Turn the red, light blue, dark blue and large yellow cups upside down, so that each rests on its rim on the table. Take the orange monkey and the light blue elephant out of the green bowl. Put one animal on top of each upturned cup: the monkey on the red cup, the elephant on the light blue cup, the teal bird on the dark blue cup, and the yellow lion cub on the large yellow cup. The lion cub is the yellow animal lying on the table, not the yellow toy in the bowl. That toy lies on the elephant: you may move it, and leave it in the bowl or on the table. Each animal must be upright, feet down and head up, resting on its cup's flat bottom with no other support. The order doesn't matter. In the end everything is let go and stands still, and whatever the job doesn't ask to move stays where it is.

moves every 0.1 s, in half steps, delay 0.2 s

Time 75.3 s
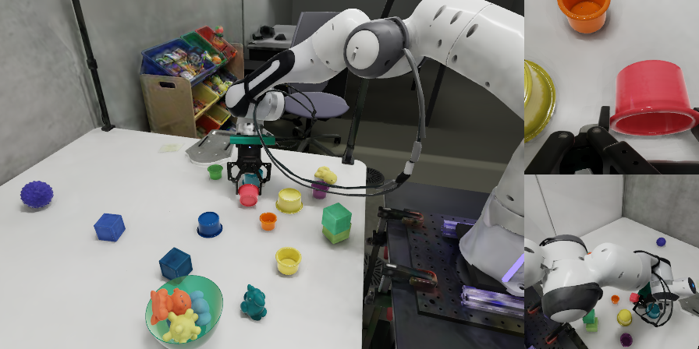C534 R488662455499582442400498499072e563543424

R502508496502500496505
hold
R503496506
R503496506
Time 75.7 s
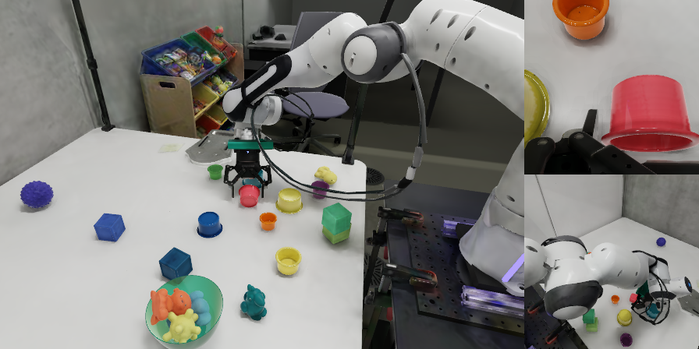C534 R487664452501581442400499498088e562544423

R503496503
hold
hold
hold
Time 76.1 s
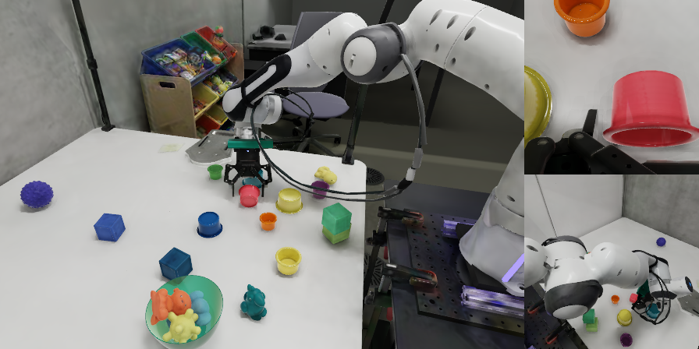C534 R487664453501582442400500498088e562544423

R501474513506502500500
R500450527511500500500
R500438527534500501500
R504434519555500501500
R513440493574498497500
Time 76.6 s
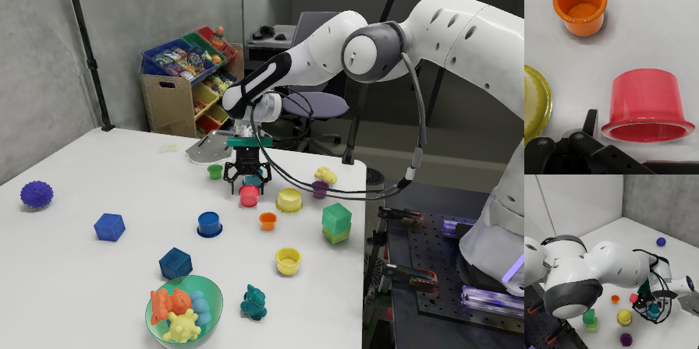C534 R486662455500583444400500499088e561542422

R527442470582496495500
R540450452585496492500
R556460443585496492500
R560474447587496494500
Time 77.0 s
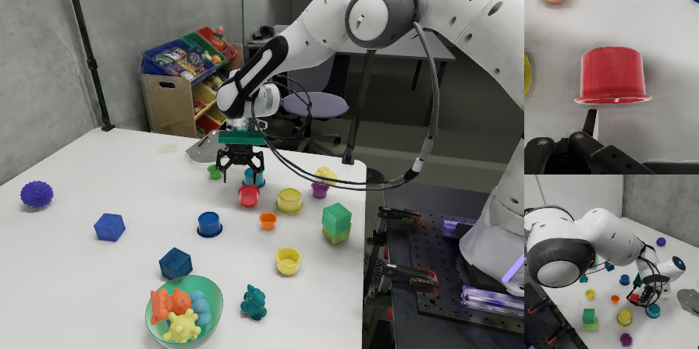C534 R480655460497597476400497501088e557523413

R551480453586496496500
R540490455585494501500
R529502457583494502500
R520514463583492502500
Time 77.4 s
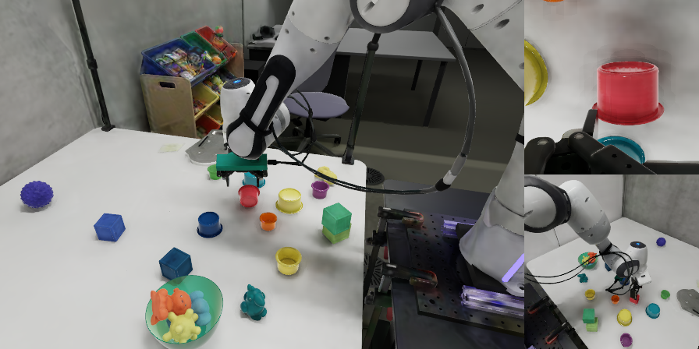C534 R484653455502598520400501502088e549511389

R514526471586492502500
R506532483579490500500
R500532494572488501500
R498524510548488502500
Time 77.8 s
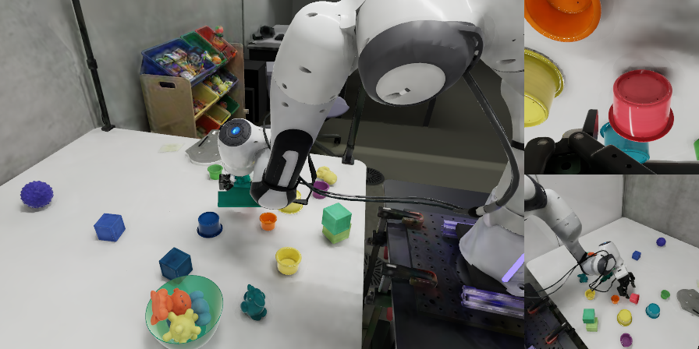C534 R487654447504582557400502504088e541521354

R499514523528490501500
R500508530511492500500
R502502528
R502500520
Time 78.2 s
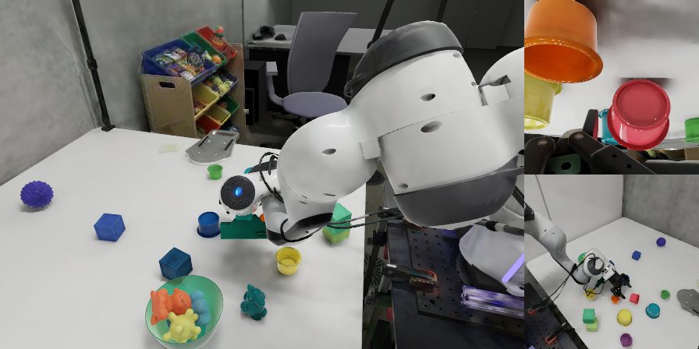C534 R487657444501565576400500501088e543541331

R505506512
R507510505
R507510499
R507510496497496494500
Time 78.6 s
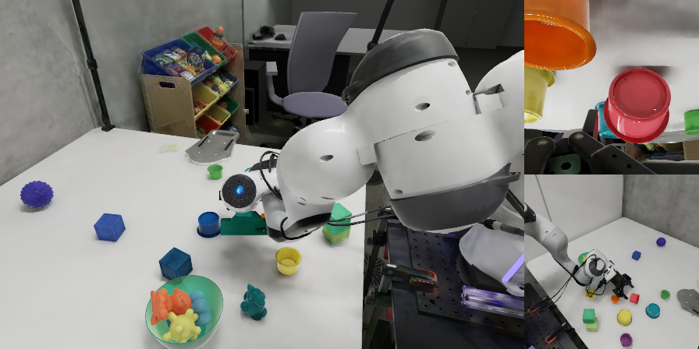C534 R487656448499564577400499500088e543543331

R507508493
R505504493
R504502496
hold
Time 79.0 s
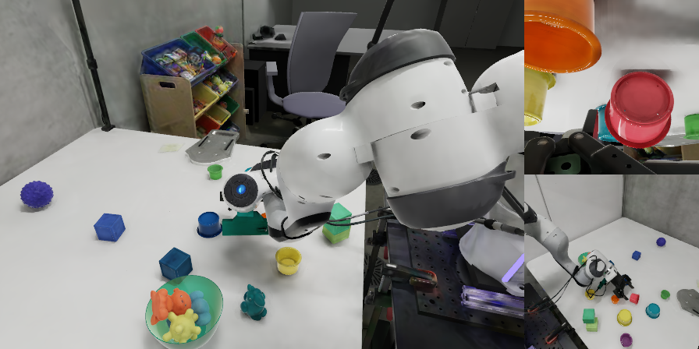C534 R487657448499564576400500499088e543543332

hold
hold
hold
hold
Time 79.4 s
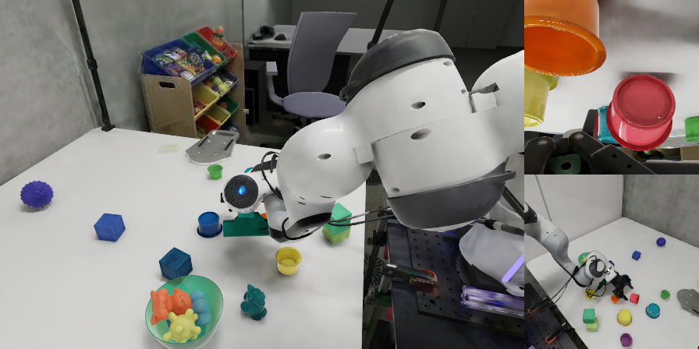C534 R487657448499565576400501498088e543543332

hold
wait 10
R502508517501496501500
R504518534500492503500
R502528547501492501500
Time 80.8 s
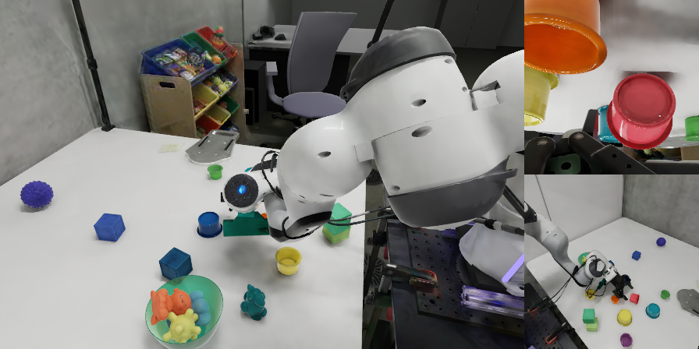C534 R488657448499565576400501498088e543543332

R502538555
R498540548
R490540536
R485532522
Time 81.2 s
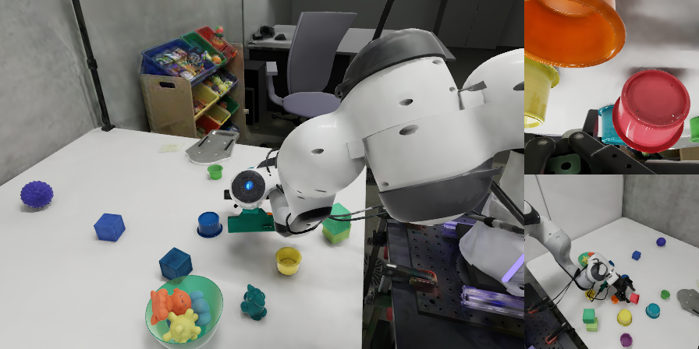C534 R489659453497565576400500497088e541544335

R484524512
R486520508503496500460
R487516507503496500460
R490516509503498500460
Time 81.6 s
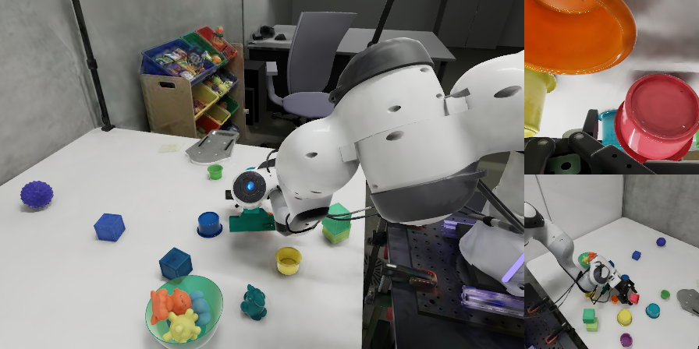C534 R489661455497565576400500496087e540547338

R490516509503498500460
R493514510503498500460
R494510508501498501460
R497510506500500500460
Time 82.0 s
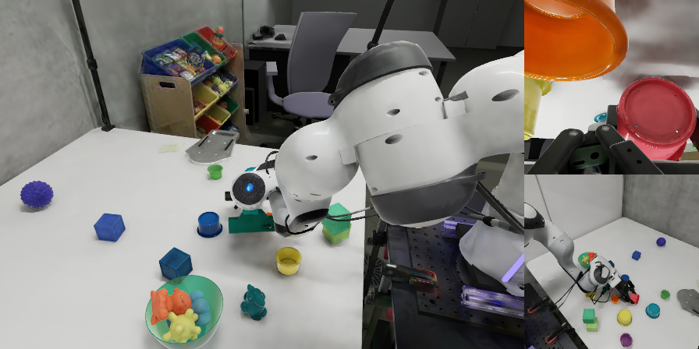C534 R488662455496565576400500495058e540548338

R498510504500500500460
R500510503500500500460
R500510500
R500510500
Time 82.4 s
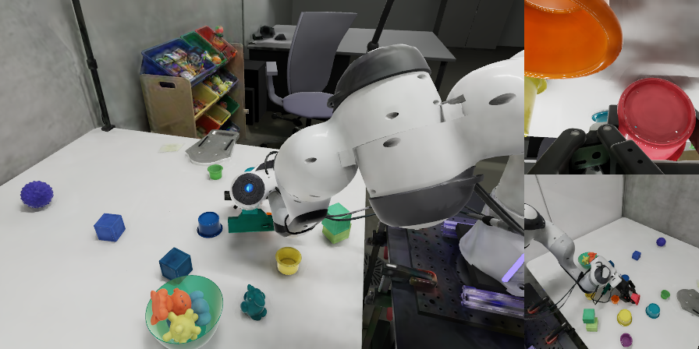C534 R488662456496564577400500495057e540548338

R500510500
R500510500
R501482499
R503454497497500500490
R511414474482500501490
R522378450466502499490
R539356415443502498490
R553348383425504496490
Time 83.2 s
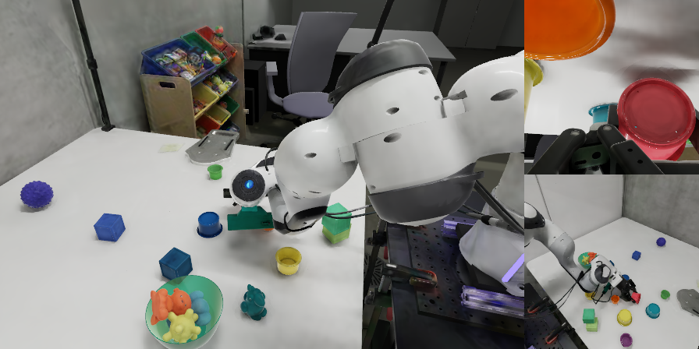C534 R487658456495565576400499494057e540544340

R563362350414504498490
R545360322408504503490
R524360296410502512490
R518362287416500515490
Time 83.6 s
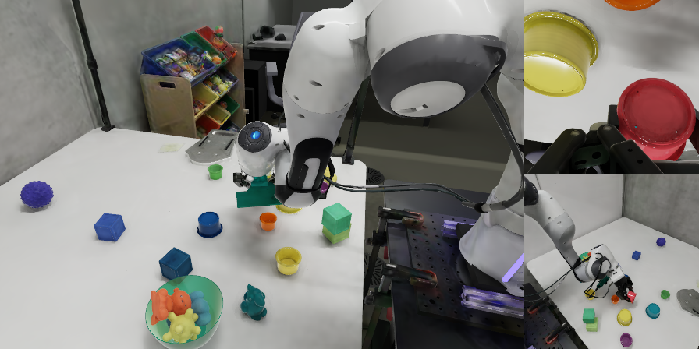C534 R498648449503582557400506497057e545514352

R534382286422498512490
R569424289426498503490
R587464294429498497490
R592488298432498494490
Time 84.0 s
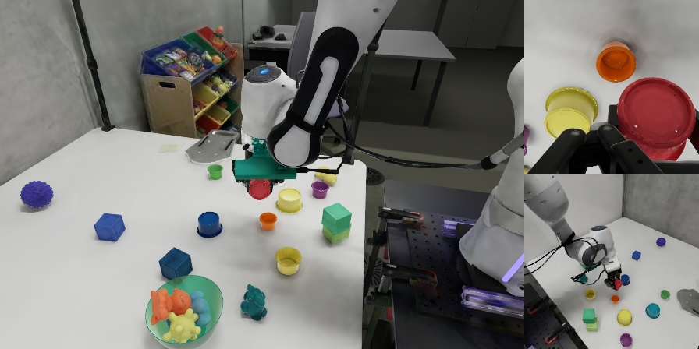C534 R497633423497598521400498498057e563485370

R586498304432496494490
R578500308432496494490
R578514319432496494490
R577526330432498494490
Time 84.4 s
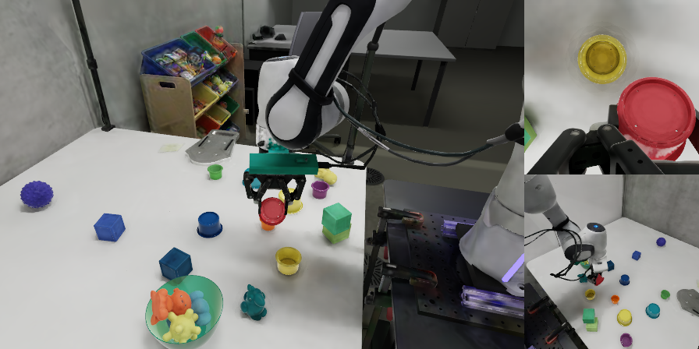C534 R507631392497598482400497500057e574477377

R581554346432498494490
R583582360431498493490
R584608370431498493490
R581622376431498493490
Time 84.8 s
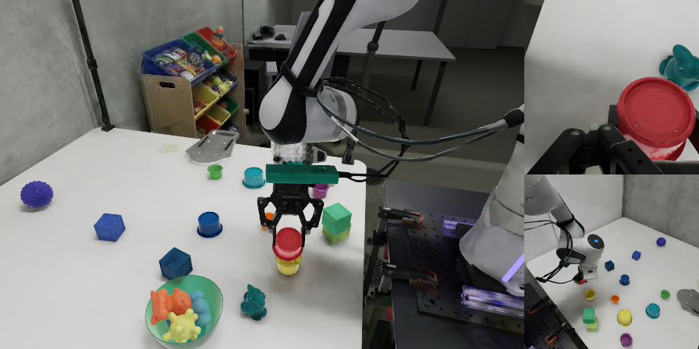C534 R514635373498589455400497500057e574479381

R561618398444500495490
R542608415455502495490
R522594439469502496490
R509580454480502496490
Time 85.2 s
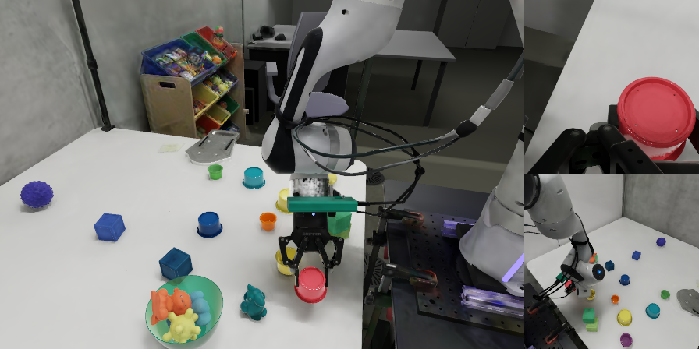C534 R526651359500573432400500499057e563492393

R504558463487500498490
R504542469490500498490
R508524473493500498490
R511512476494500497490
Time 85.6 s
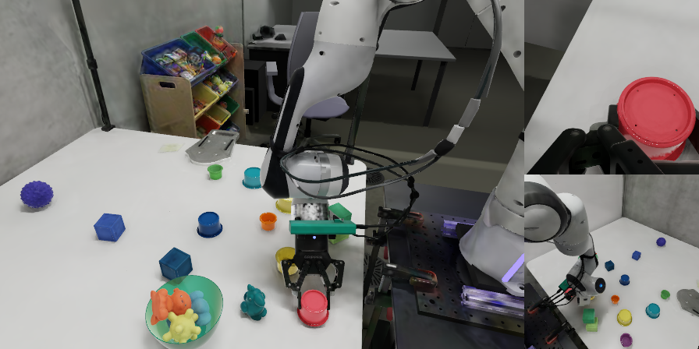C534 R526663355500567426400500499057e557505400

R512510478
R514510479
R515510478
R516510479
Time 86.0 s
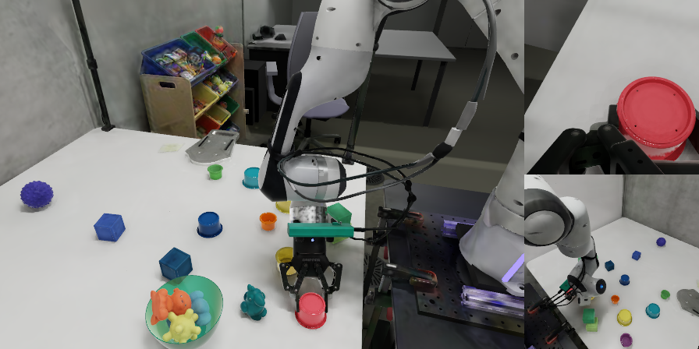C534 R525664355500566425400499499057e556507401

R518510478496500496532
R516510479496500496532
R516510479496500496532
R516508479497500497524
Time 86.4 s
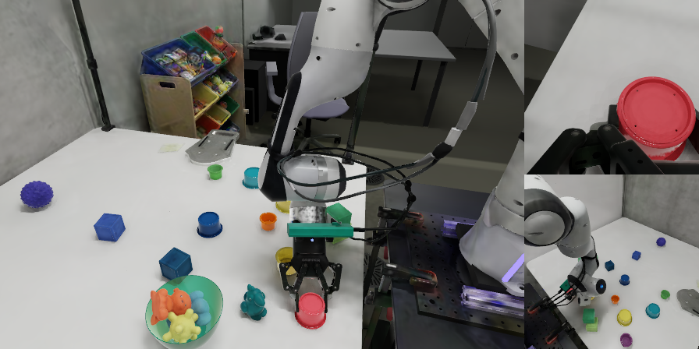C534 R525664355500566425400499499060e556507401

R512502483497500497516
R506498489499500499508
R502494496
R500492500
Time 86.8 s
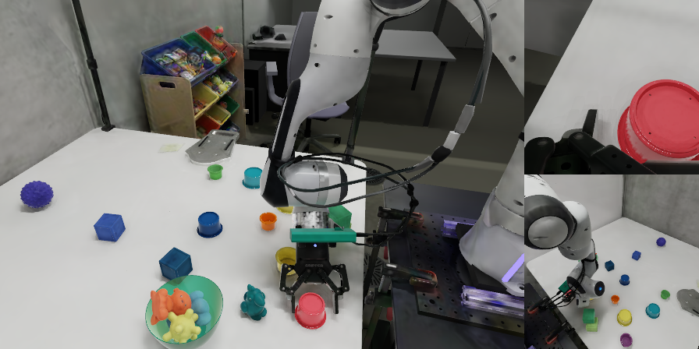C534 R527666352500565424400500500088e555509401

R499492501
R500492503
R500492503
R500492503
R500492503
R503494503
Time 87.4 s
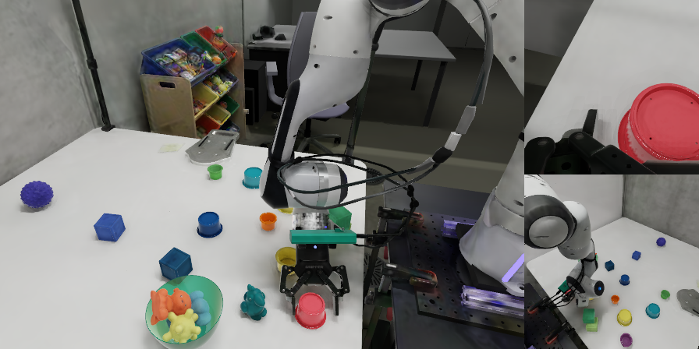C534 R527666352501565424400501500088e554509401

R504496502
R507498502
R507498502
R506500500
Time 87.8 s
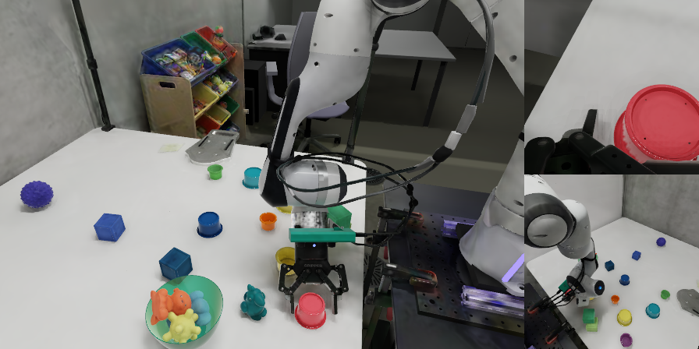C534 R527665352500565424400500500088e555509401

hold
hold
hold
R500472511
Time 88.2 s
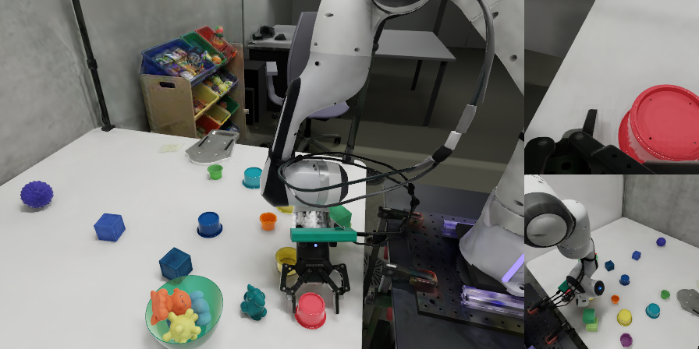C534 R528665352501565424400500500088e555508400

R499444520
R489406526510494507500
R480378529519486515500
R465362516536472533500
R455358501549460544500
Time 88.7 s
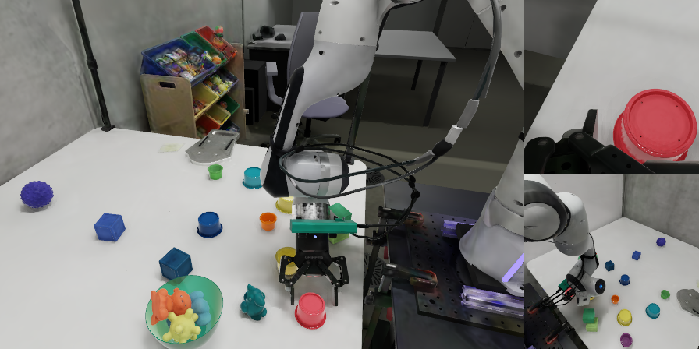C534 R526659355499565424400498499088e558502398

R445372488560450553500
R440388482564446558500
R431416482566442556484
R421440486563440553484
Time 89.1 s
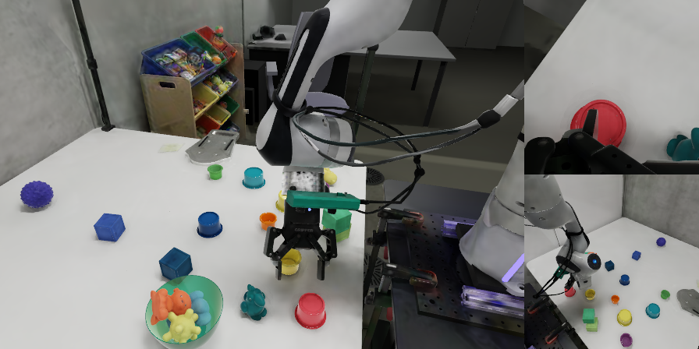C534 R515637354494581442406476475088e570483383

R408470489562436549486
R396492490562432546495
R386506488562428544500
R377512485561428542500
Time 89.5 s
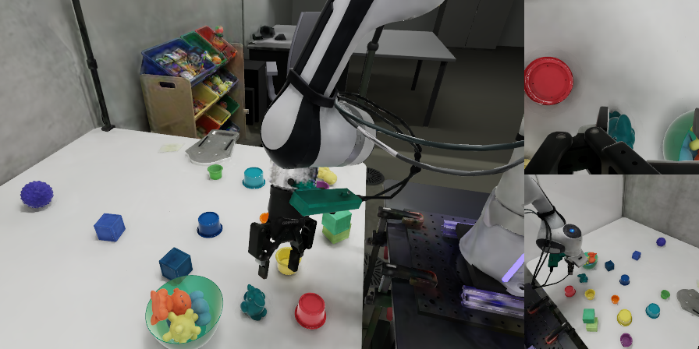C534 R505629351487592464424467444072e576475371

R370518484559428541500
R368522481558430539500
R368524481561432536500
R369526479564434536500
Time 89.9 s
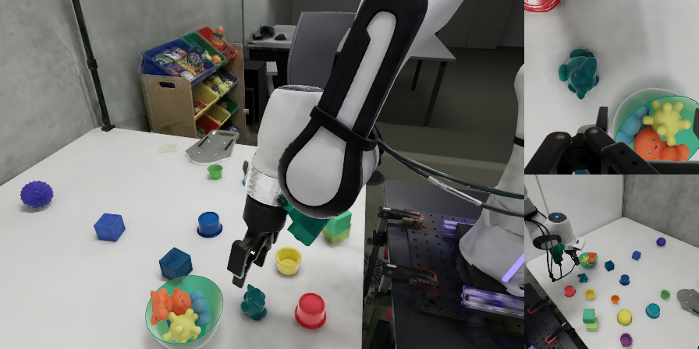C534 R490627349476596487457477412072e573478360

R372528479571434535500
R375528477575434534500
R378536482577438533500
R377540488577440530500
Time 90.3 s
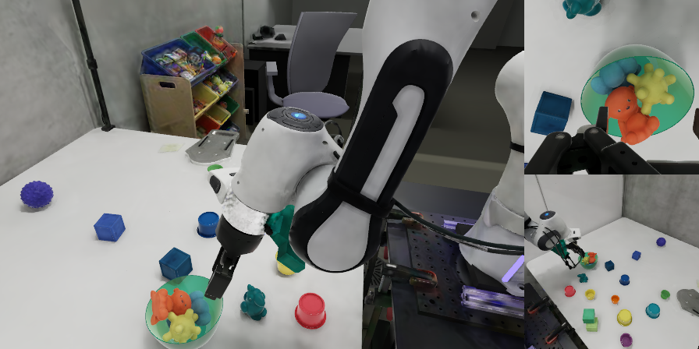C534 R475627346462592505489501401072e569485342

R390552501560454524500
R402562512543466517500
R426554517526476511500
R444540516517482506500
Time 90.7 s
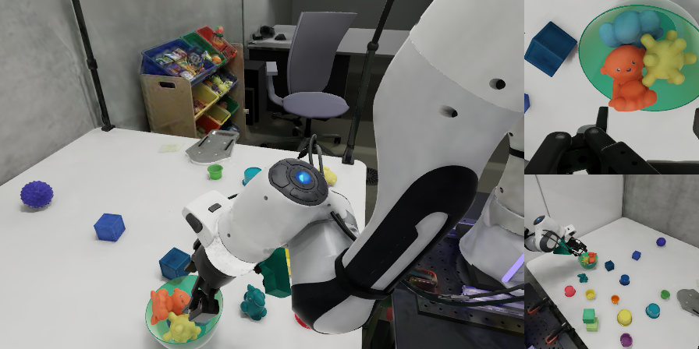C534 R464630343449583522509530405072e568498319

R460524510510486505500
R469516502508488503500
R475514496506488503500
R479516495507488502500
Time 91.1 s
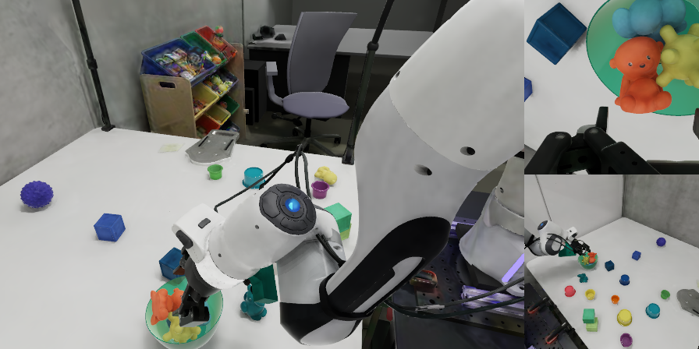C534 R458634345446580525512537408072e565507315

R485518498504490502500
R489516500503494500500
R494512500
R497506497
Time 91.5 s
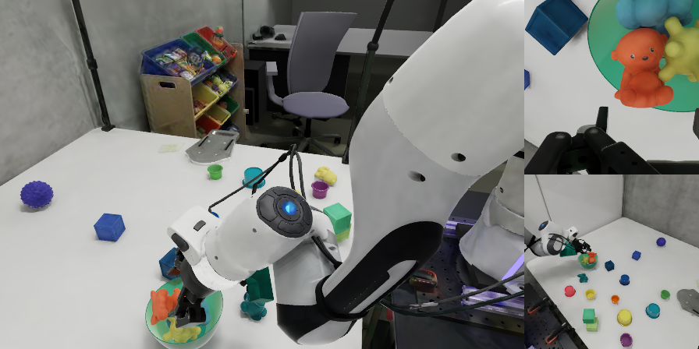C534 R456635345444579525515539409072e564508315

R500500494
R503498494
R503496497
R504496499
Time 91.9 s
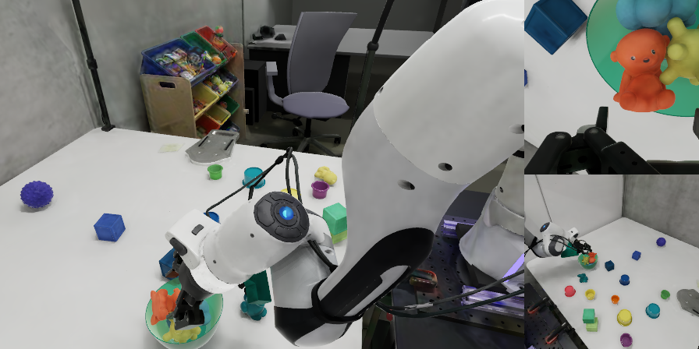C534 R455636345444579525516540410072e563510315

R504496499
R504496499
R504496499
R504496499
R504496499
R504496499
R506498500
R504498502
R506500503
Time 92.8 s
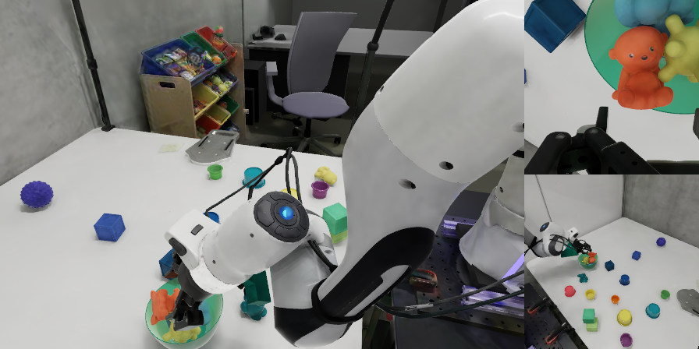C534 R455636345443579524516540410072e563510315

R506502503
R504502502
hold
hold
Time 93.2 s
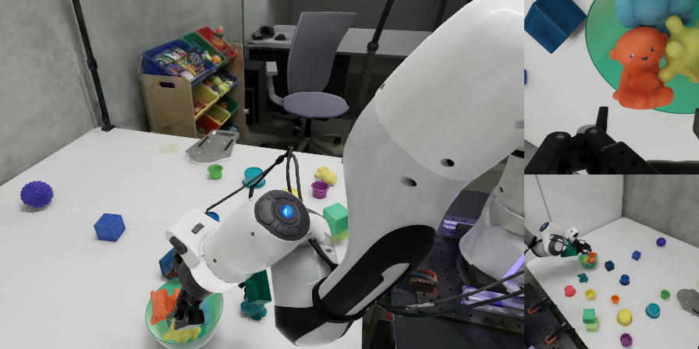C534 R455636345444579524516539410072e563509315

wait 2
R490518504
R480534505499502501500
R467550511
R453560517
R447562519
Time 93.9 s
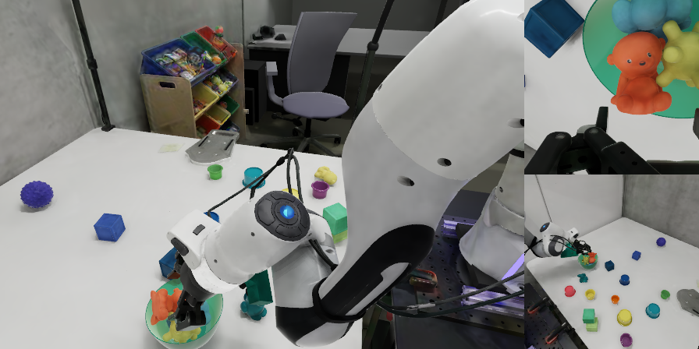C534 R456637345445580524516538409072e562510316

R447562516
R454554512
R462548506
R470536500
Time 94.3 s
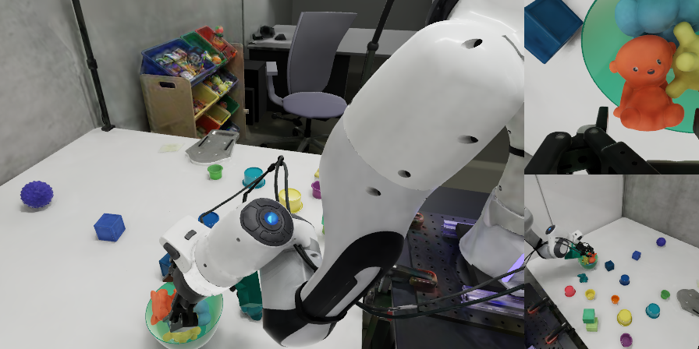C534 R452643348445580524516538409072e558514318

R476528498
R480522496
R485520498
R486518499
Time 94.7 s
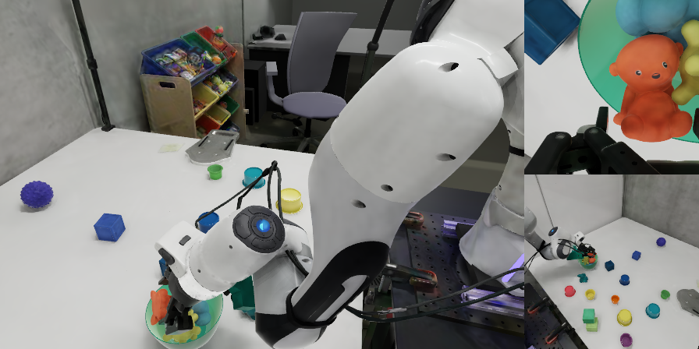C534 R449646348445580524516539409072e555518319

R486520499
R487518501500502503460
R489512502500502503460
R491506502501500501460
